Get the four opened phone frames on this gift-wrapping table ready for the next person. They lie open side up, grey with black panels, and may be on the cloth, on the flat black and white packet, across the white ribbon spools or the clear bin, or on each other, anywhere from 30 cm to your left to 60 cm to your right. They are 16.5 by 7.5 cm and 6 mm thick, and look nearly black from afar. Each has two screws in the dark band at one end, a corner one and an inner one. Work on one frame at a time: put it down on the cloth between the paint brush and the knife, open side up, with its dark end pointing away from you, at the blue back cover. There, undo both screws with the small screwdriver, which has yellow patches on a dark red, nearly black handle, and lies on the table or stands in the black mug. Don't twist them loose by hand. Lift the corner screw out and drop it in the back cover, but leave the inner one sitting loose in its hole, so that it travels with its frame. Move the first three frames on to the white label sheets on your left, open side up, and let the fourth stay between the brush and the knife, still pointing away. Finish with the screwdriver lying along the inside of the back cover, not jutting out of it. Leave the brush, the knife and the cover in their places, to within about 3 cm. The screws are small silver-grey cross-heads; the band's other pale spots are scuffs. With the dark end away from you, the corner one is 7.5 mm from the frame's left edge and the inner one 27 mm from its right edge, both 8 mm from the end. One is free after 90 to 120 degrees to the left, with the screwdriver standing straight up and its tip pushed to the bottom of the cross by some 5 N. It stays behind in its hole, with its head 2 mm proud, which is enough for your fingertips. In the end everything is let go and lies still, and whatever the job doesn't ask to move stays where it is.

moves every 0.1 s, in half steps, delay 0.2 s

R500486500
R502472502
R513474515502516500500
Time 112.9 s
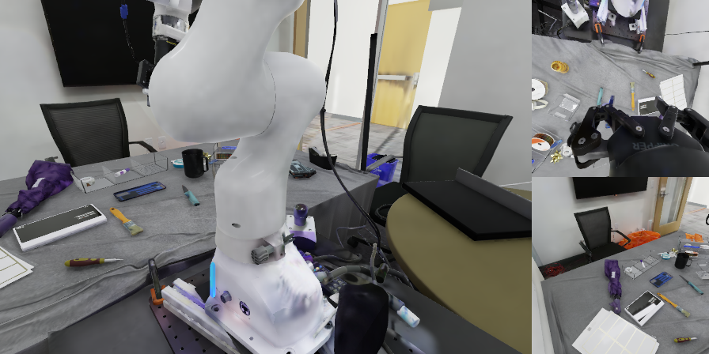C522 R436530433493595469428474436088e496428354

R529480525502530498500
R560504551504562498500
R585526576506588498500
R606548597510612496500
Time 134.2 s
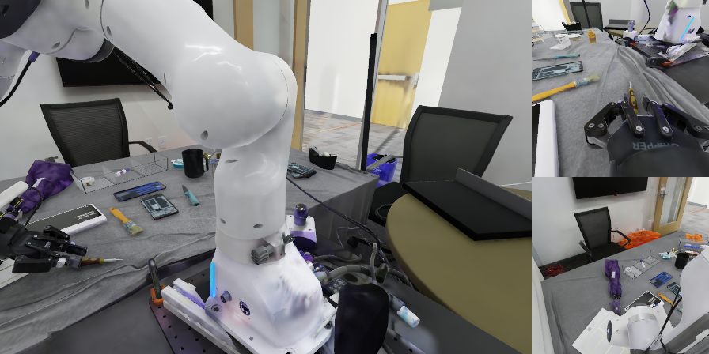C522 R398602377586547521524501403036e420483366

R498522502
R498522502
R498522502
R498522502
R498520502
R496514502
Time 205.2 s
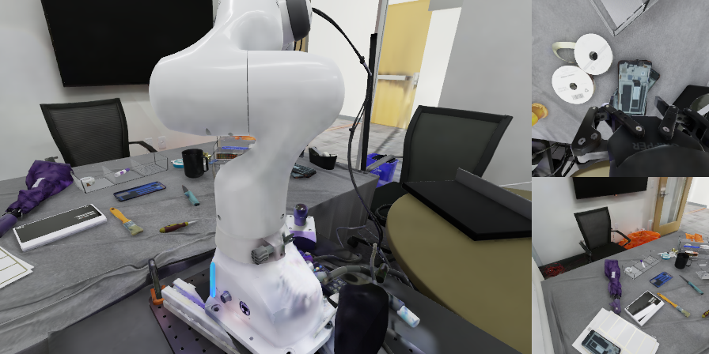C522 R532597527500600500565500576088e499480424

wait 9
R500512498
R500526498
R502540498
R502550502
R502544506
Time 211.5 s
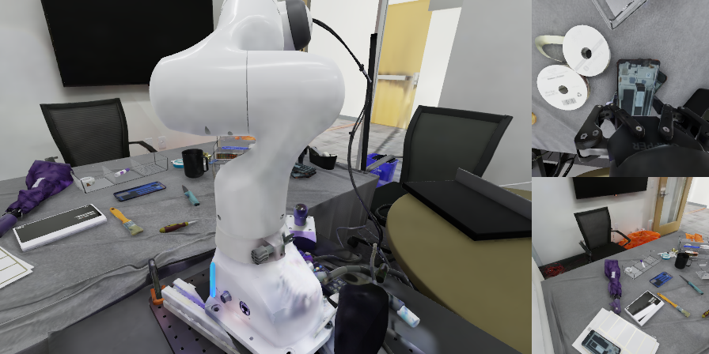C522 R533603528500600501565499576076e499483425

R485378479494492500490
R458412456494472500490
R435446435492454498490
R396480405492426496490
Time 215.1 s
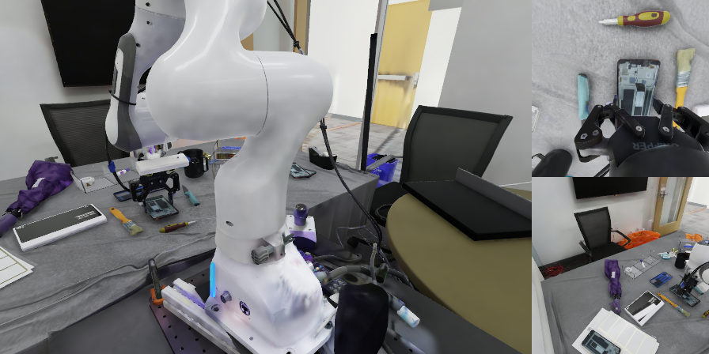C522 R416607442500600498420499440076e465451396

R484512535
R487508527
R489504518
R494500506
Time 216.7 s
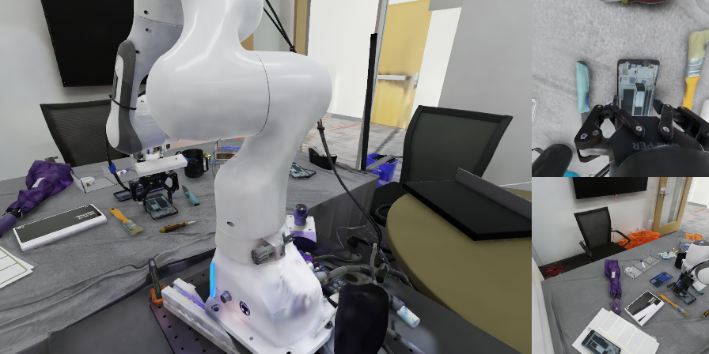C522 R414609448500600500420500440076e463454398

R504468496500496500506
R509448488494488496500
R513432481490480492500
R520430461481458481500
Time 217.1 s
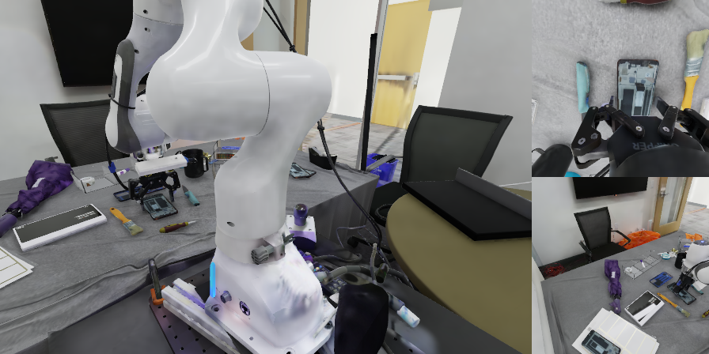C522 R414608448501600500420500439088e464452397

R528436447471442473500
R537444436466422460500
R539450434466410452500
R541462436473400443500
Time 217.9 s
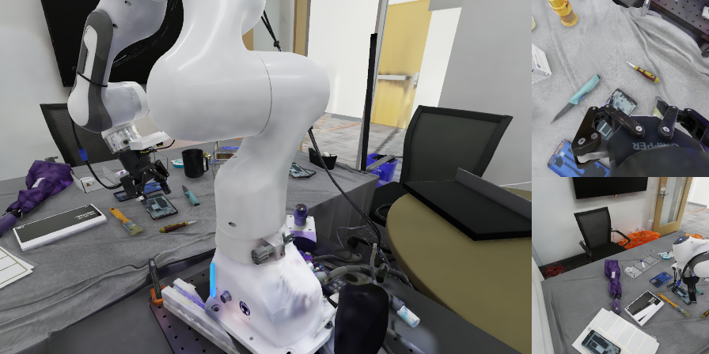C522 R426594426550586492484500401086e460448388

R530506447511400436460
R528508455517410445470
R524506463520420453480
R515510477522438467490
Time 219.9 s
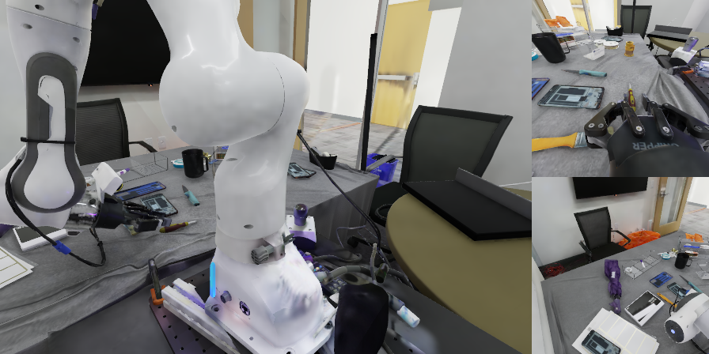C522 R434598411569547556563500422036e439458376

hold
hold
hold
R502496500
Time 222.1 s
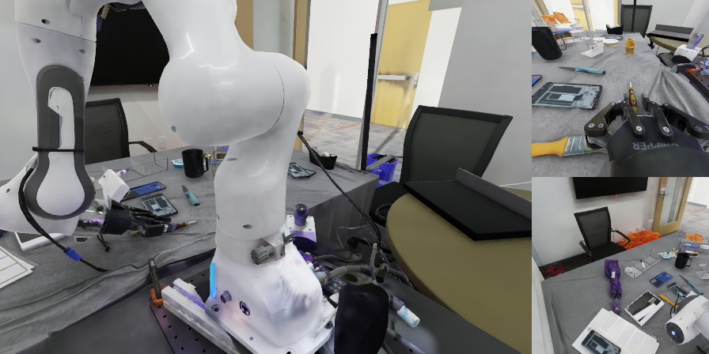C522 R437603413569546556563499422036e437461379

R500506500
hold
R496500500
R496498500
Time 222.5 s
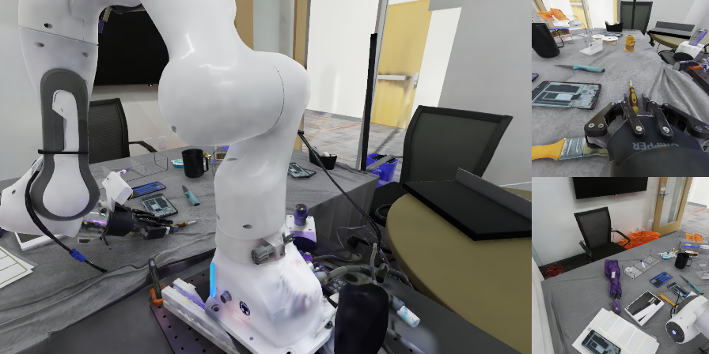C522 R438605414569547555563499422036e437462379

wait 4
R498500500502500500464
R498502500502500500464
R498502500500500500466
R500502500500498500476
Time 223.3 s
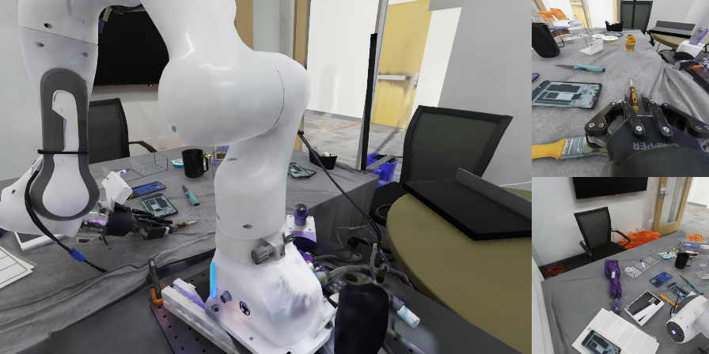C522 R437605414569547555563500422024e437462379

R500502500500500500483
R500502500500500500483
R502502498500500500483
R502502498
R502488498
R502474498
R494444506496500504490
R487412511492500510490
R464396534477502527490
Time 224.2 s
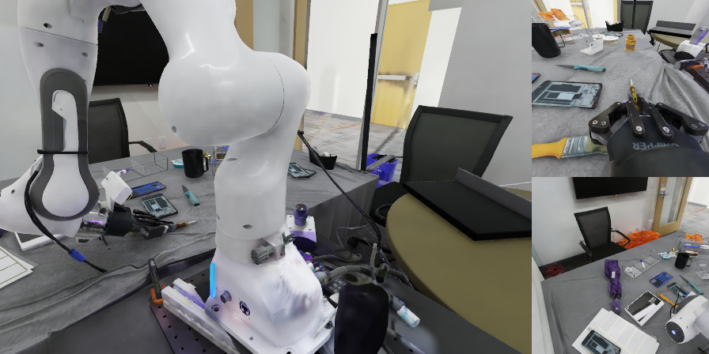C522 R437604414568547556563501422018e438460379

R451388554460506542490
R438384587443508565490
R433380615430510579490
R436384633426508591490
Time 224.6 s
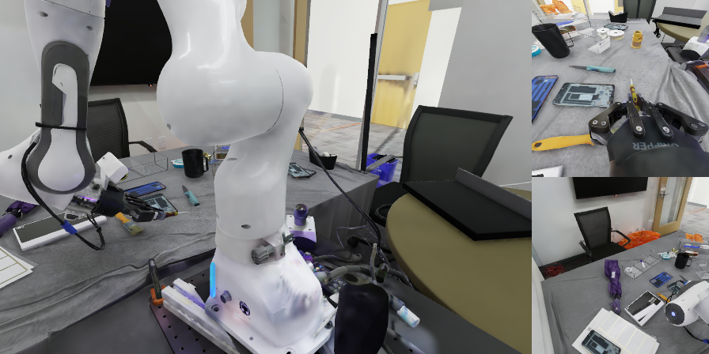C522 R425595421558566547562501421018e450450378

R444398632432506589490
R462426596451502568490
R460452584455500564490
R462476546468498545490
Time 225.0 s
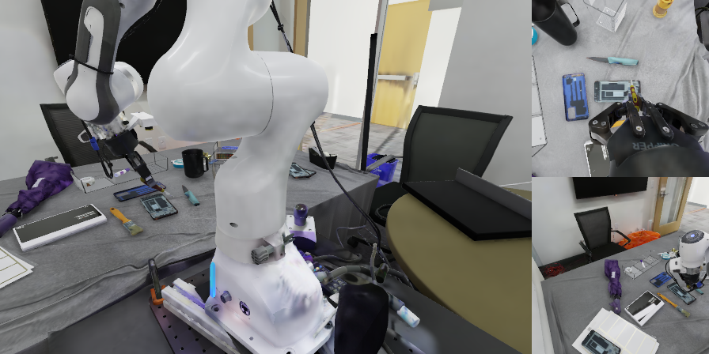C522 R416579443523596515556500417018e469439379

R447480564461498554490
R458486550470498541490
R453490566466498548490
R452494576464498552490
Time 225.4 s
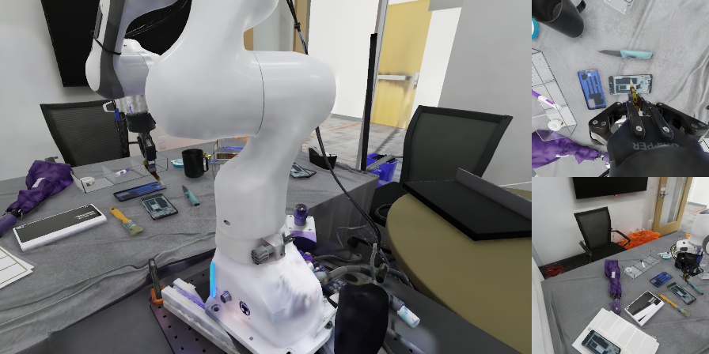C522 R411575452498600498554499416018e476439384

R455514566464498548490
R461532556468496543490
R466540532477494529490
R467538511483494519490
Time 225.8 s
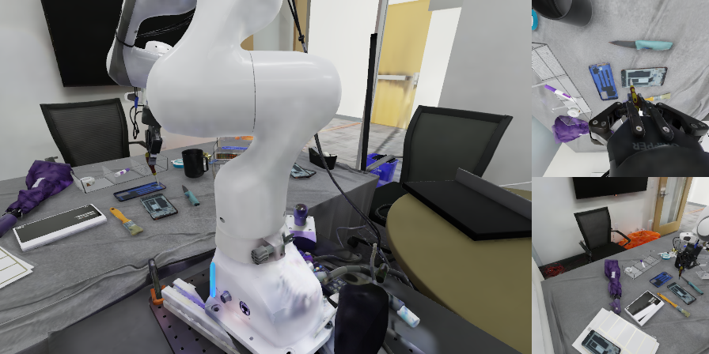C522 R408576463477596486552500415018e479444393

R470518497487494513490
R472500491492494510490
R480488491494494510490
R486484493496494508490
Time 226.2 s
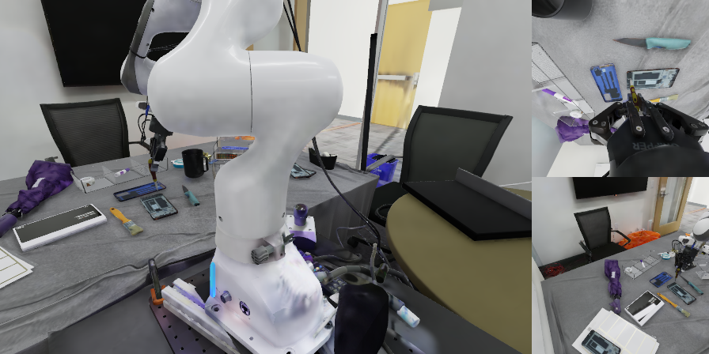C522 R406582465473594481553498415018e480449401

R488486491496496508490
R490486492494496508490
R494488492494496506490
R498492494496496504490
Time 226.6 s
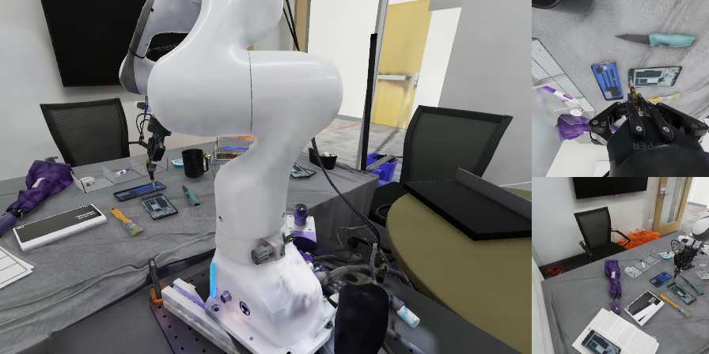C522 R404581465471594481553499415018e480450401

R500496498
hold
hold
hold
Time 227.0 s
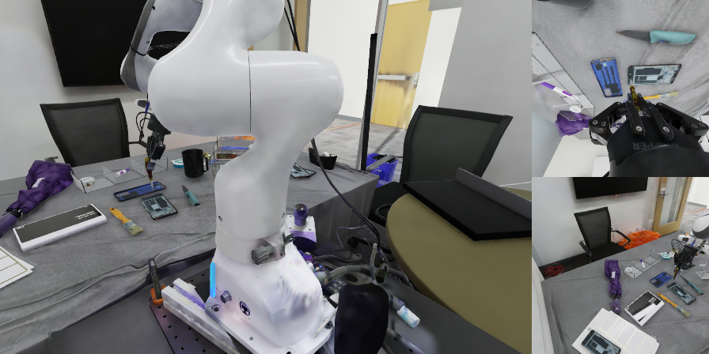C522 R404580464469593478555499416018e481450401

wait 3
R502508502
R506516502
R506520502
R506520504
R504516506
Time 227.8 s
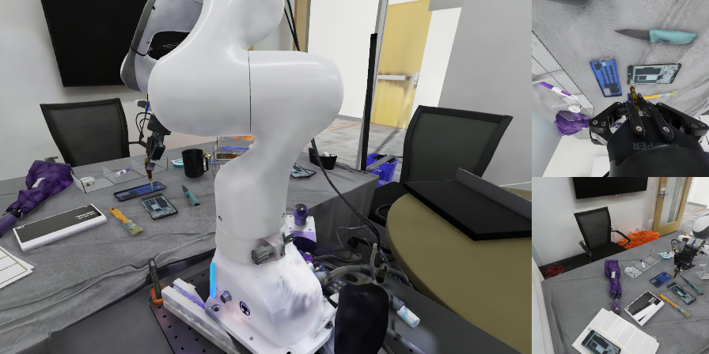C522 R404581464470593478555498416018e481450402

R504512508
R502508510
R502508510
R502508510
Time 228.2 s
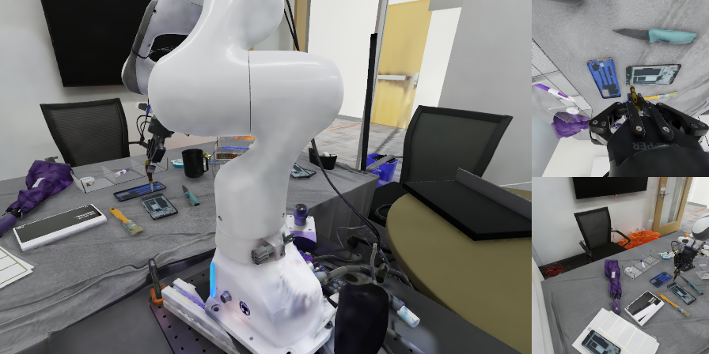C522 R405583463470592477555497417018e481451402

R502508510
R502508510
R502508508
R502506506
R500504502
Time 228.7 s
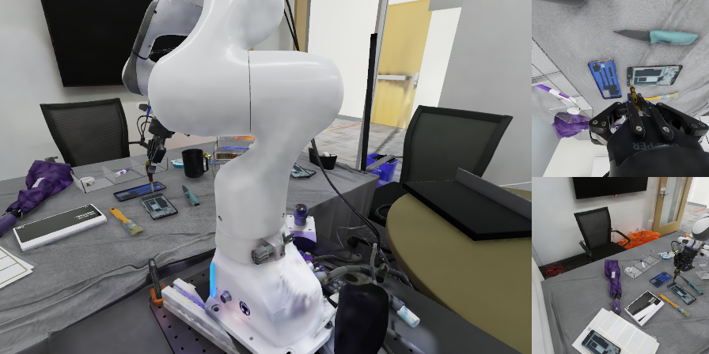C522 R405583464469592478555498416018e481451403

R500504500
hold
hold
hold
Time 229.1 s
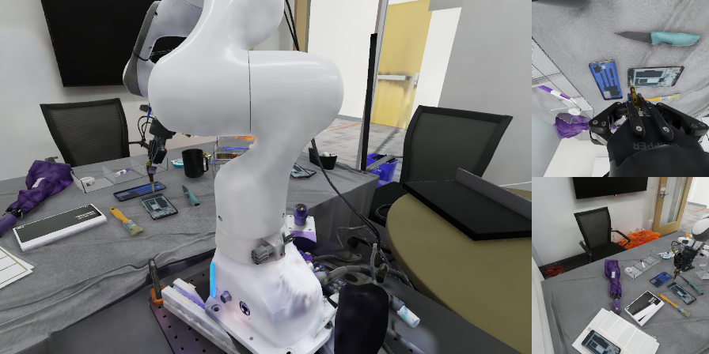C522 R405584464469593478555499416018e481451403

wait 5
R502500500
R502502500
R502504500
R500506500
R500506500
R500508500
R500508498
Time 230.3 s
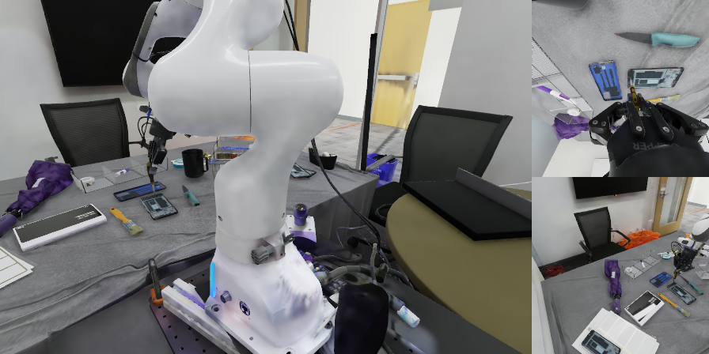C522 R405584465470593478555499417018e480451403

R500510498
R500508496
R500510496
R500508496500498500490
R500508496500496500490
R500508496500490500490
R500508496500484500490
R500508496498478500490
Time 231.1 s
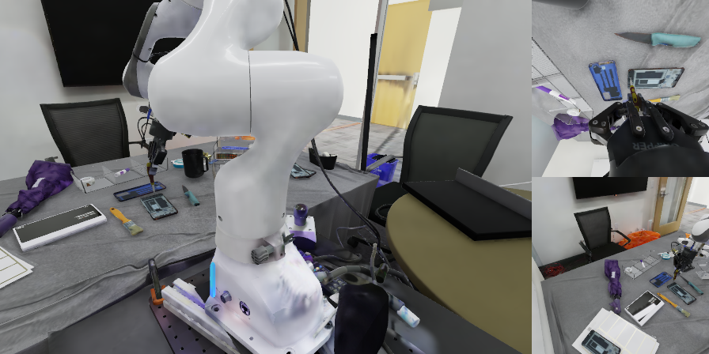C522 R405585465470593479556499417018e480452403

R502508496496474500490
R502508496496480500490
R502508496496486502490
R502508496496492502490
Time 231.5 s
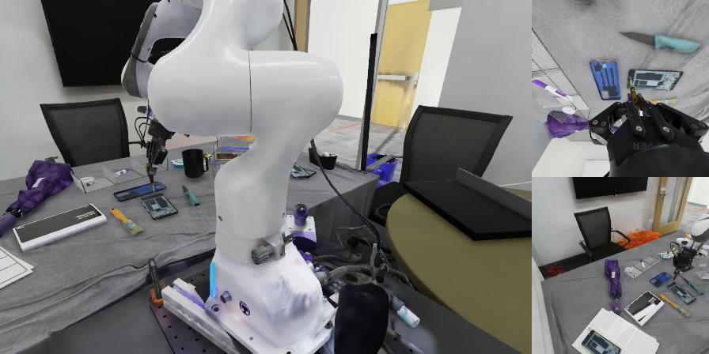C522 R405585464473593477563499422018e480452404

R502508496496494502490
R502508496496496502490
R502508496494496502490
R502508496494496502490
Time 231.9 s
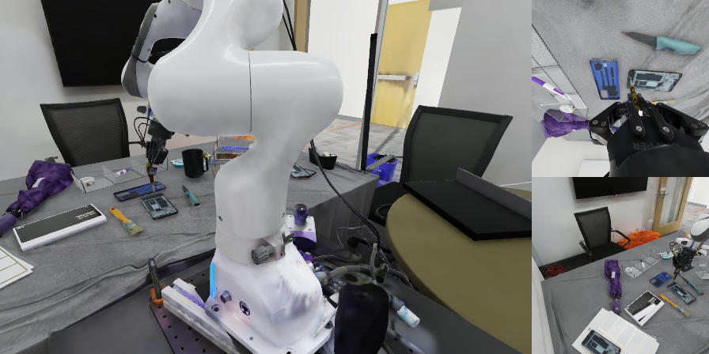C522 R405585464473593477565500424018e480452404

R502508496
R502508494
R502508494
R502508494
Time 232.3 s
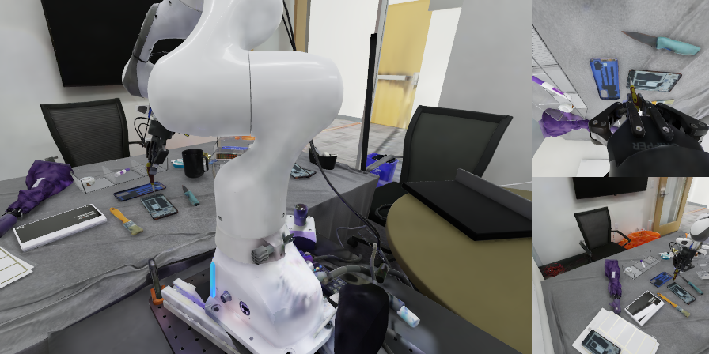C522 R405585465473593475565499424018e480453405

R502508494
R502508494498494500490
R500508496498488500490
R500508496498478500490
R498508496496470500490
R498508496496460500490
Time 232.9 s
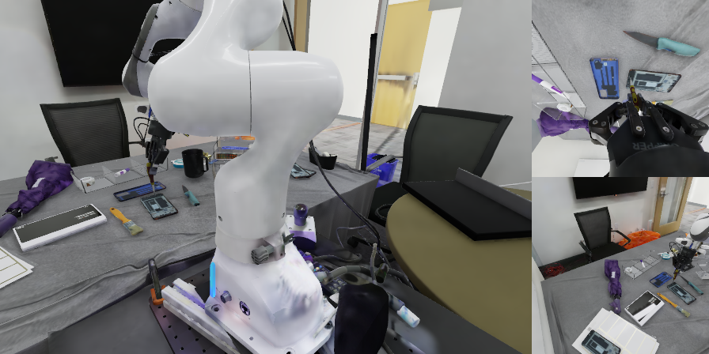C522 R405585465474593475569499428018e480454405

R496508496496454500490
R496508496496450500490
R496508496498448500490
R496508496496446500490
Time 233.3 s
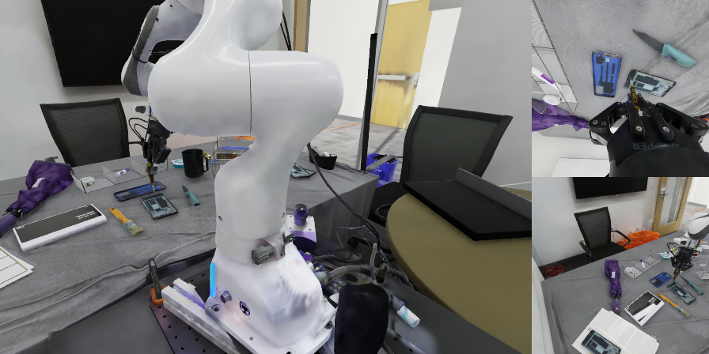C522 R405585465481593469583499444018e479456407

R496508496496446500490
R494508494496446500490
R494508494496446500490
R494508494496446502490
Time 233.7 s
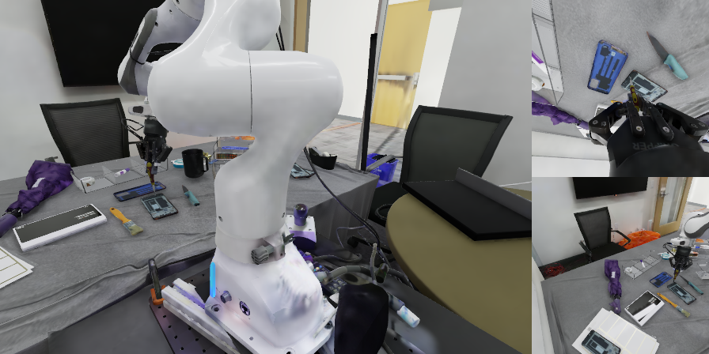C522 R405585465490593465595498468018e477459410

R494508494496446502490
R494508494496446502490
R494508492496446500490
R494508492496446500490
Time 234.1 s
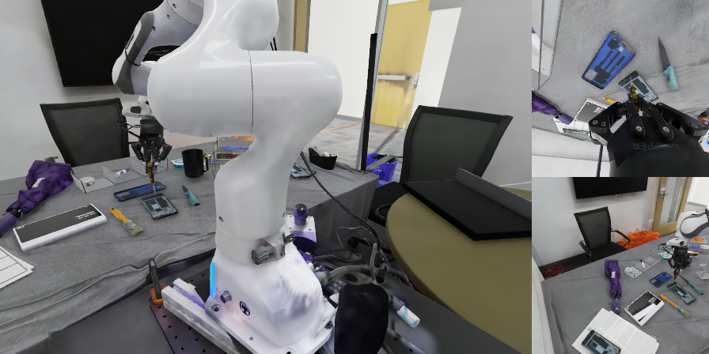C522 R405585465500593464600498495018e475462412

R494508492496446500490
R494508492496450500490
R494508492496454500490
R496508492496464502490
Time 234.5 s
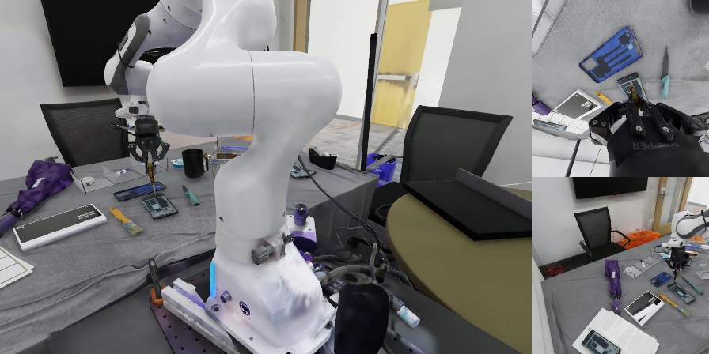C522 R405585465510593466597497522018e473465412

R496508492496472502490e509522518
R498504494496482502490e519520519
R502502496496490502490
R502498496494496504490
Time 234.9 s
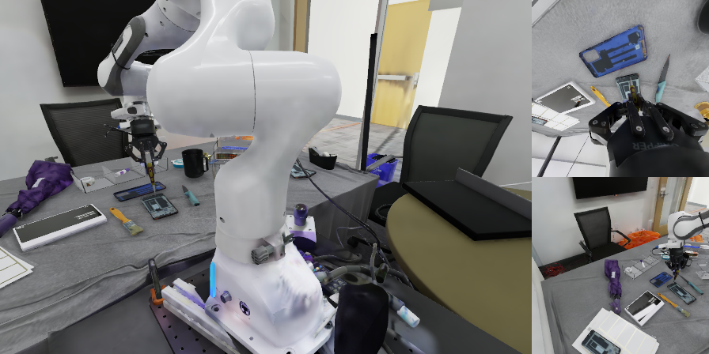C522 R405585465517593468592496538018e472466413

R502496496494500504490
R502490494
R500486494e527510513
R500482494e529508513
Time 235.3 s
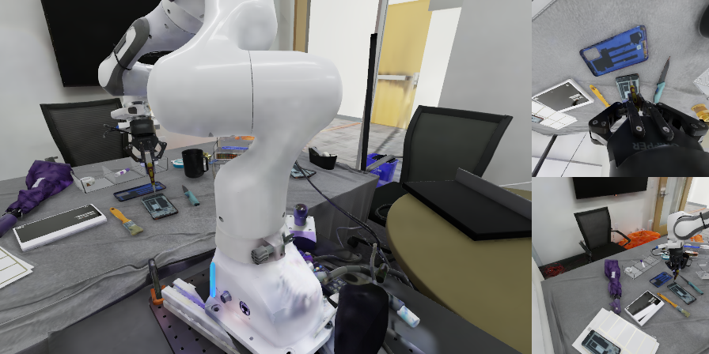C522 R405585465516593468592498539018e474468415

R498476494
R498474494
R496474494
R496476492e522504507
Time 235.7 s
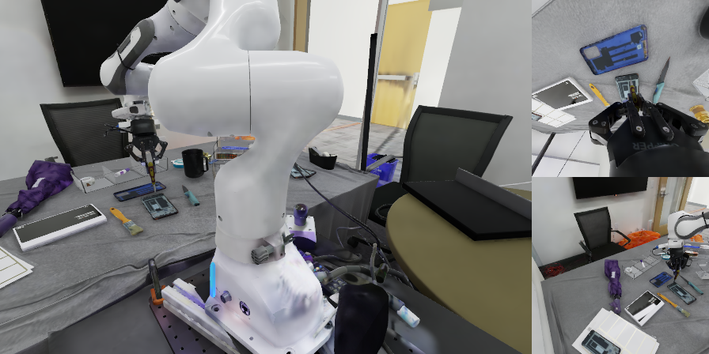C522 R406584465516593467591499541018e476469416

R496478492e522506509
R496480492
R496484492
R496486492
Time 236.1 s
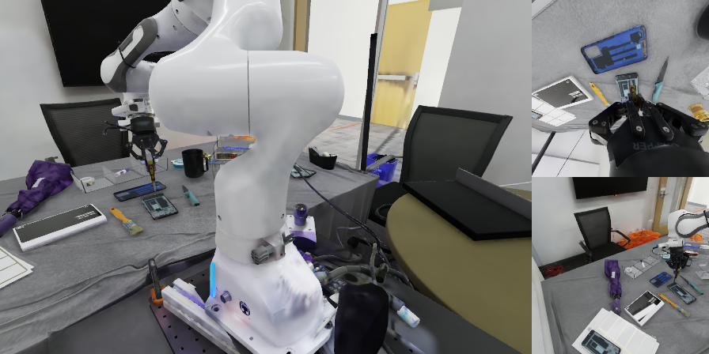C522 R406583465516593467591499542018e478469417

R494486492
R496486494
R498490496
R500494498
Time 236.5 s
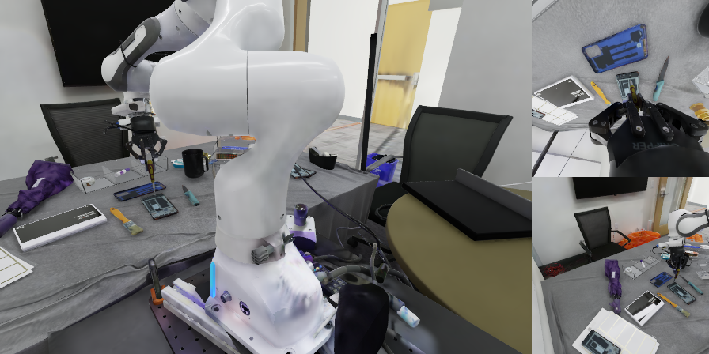C522 R405581464516593466592499540018e479470417

hold
hold
hold
hold
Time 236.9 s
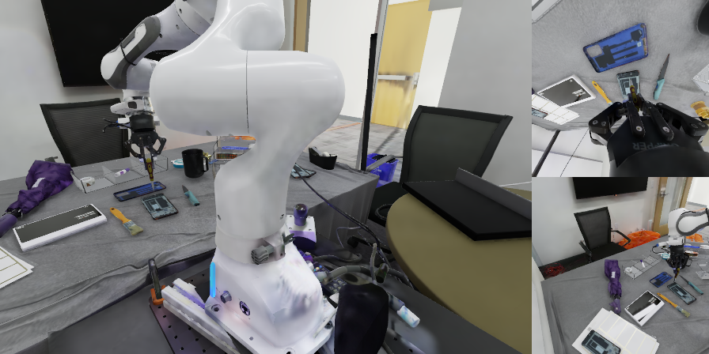C522 R405581464515593466592499539018e479469417

R500500498500508498490
R498498498500518498490
R492496494500546500490
R486496489500570502490
R479494487500598504490
R479492481502614504490
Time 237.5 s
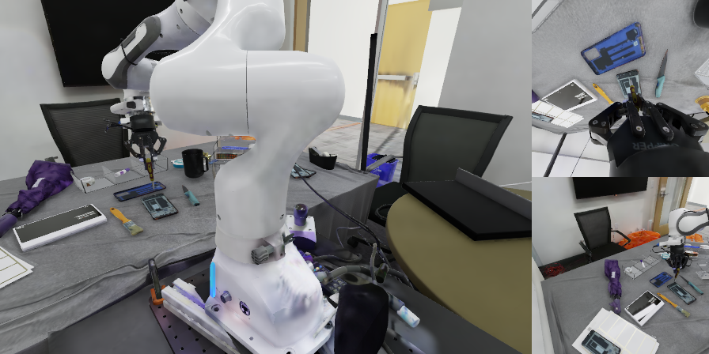C522 R404581464512593464597497523018e481469417

R483488477502624502490
R489484473502626500490
R495482470502618496490
R499482470504610496490
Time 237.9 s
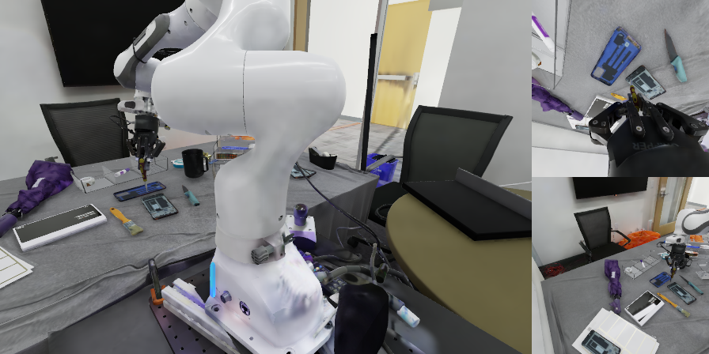C522 R398581463487592463594499465018e486465416

R505486472504592494490
R509488476506578494490
R517498483506556494490
R520506491506538496490
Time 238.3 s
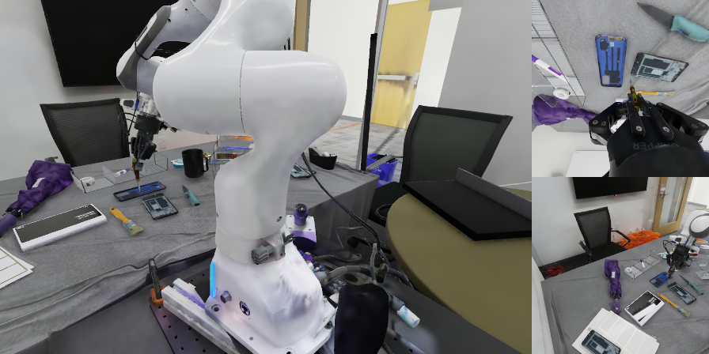C522 R395580460471592472566497425018e488458411

R522506497506522496490
R520502503506514498490
R518498505506510498490
R514494505506508498490
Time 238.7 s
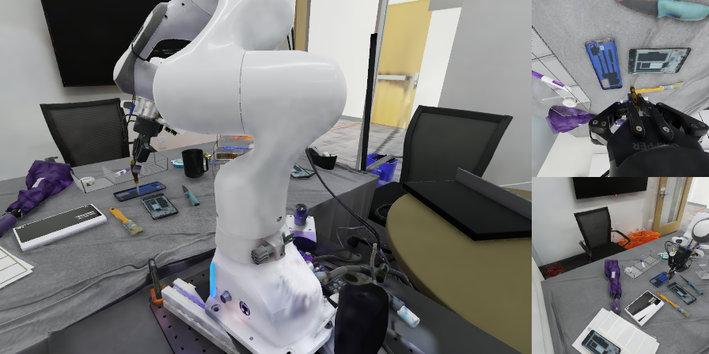C522 R395581458469592475556496417018e488455408

R514492505506506498490
R514492505506506498490
R512492503506504498490
R510494500
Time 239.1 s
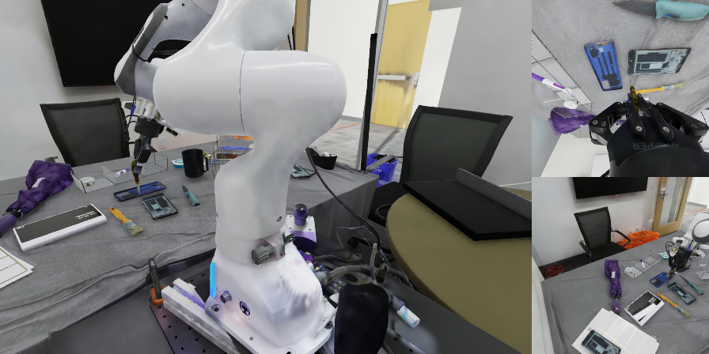C522 R396581459469592477554497416018e488454408

R504496498
hold
R496502500
R496504500
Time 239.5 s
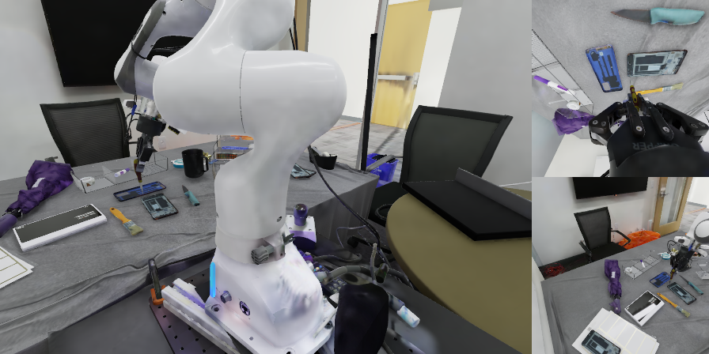C522 R398580459470593479552498415018e488452406

R496504502
R498504502
R496504502
R496504502
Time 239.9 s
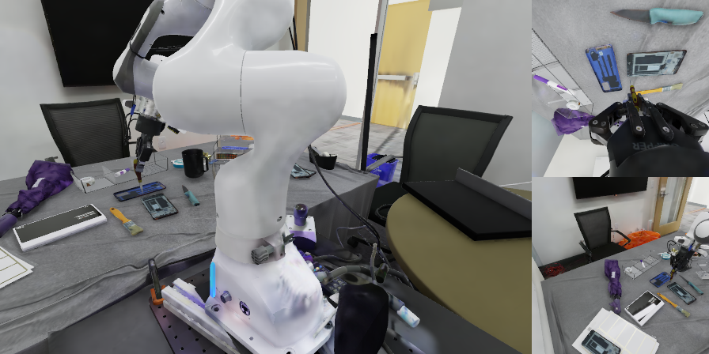C522 R398580459470593480553498415018e488452405

R496504502
R496504502
R496502502
R496502502
R496502502
R496500504
R496500504
R496498504
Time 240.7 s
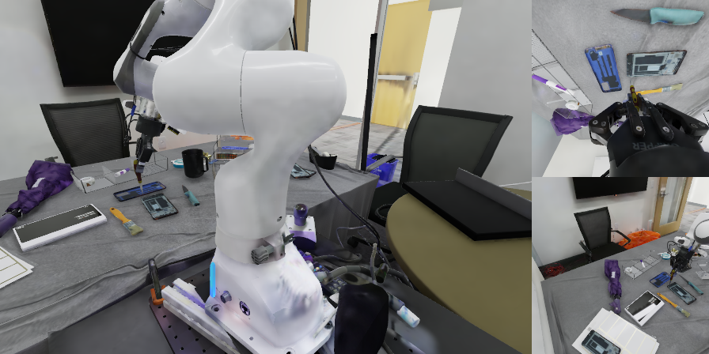C522 R398581458470593479553498415018e488452405

R498498504
hold
hold
hold
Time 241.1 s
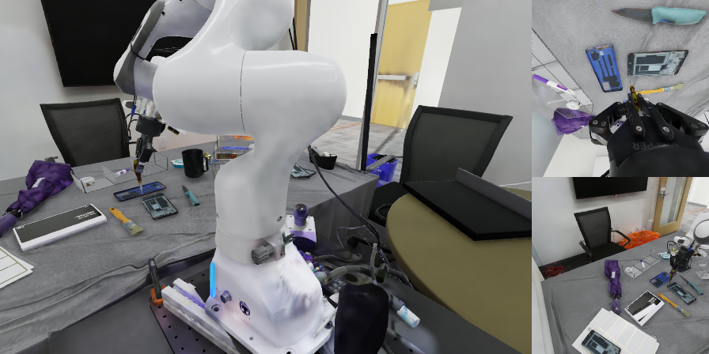C522 R397580459469593479553498415018e488453406

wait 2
R500506496
R500514496
R500516496
R500518498
R500514500
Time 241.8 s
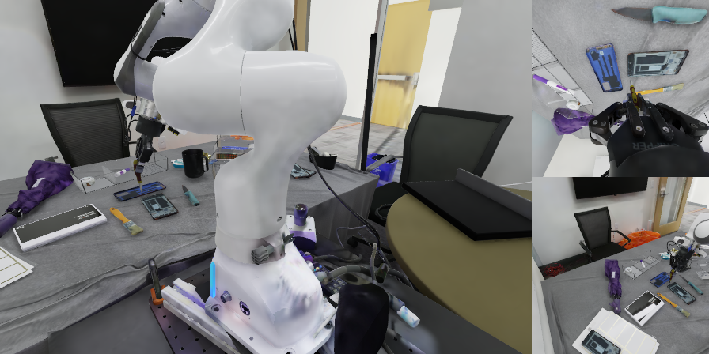C522 R397581459469593478553498415018e488453406

R500512502
R502508504
R502506504
R504506504
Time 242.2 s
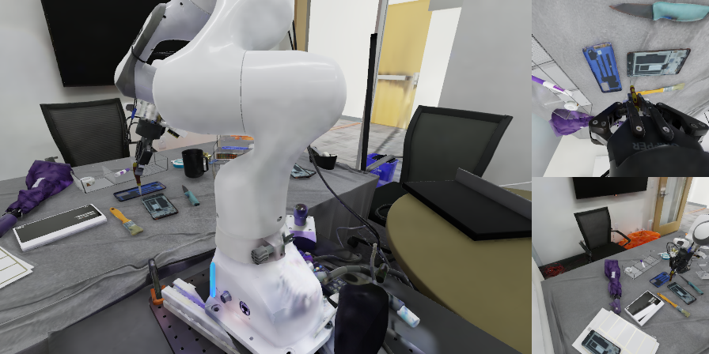C522 R397583458469592478553497415018e488454407

R504506504
R504506504
R504508502
R502506502
R502506500
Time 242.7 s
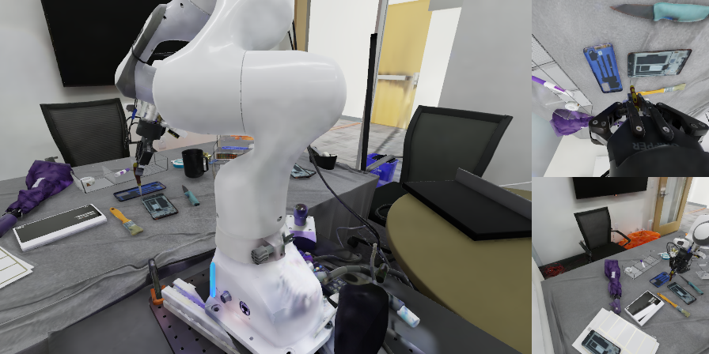C522 R397583459469592478553498415018e488454407

hold
hold
hold
hold
